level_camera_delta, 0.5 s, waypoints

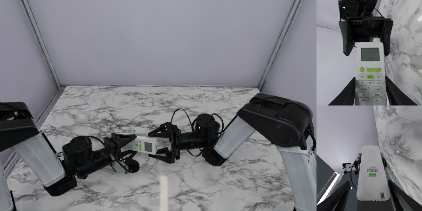R -16 516 403, -99 0 -13, 3 96 -27, 80. L -81 530 414, 80 14 59, 4 96 -28, 55. Camera 638, 1 65 76, 100 -1 0

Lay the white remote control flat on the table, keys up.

R535502503500500499501 L503499506495501500489
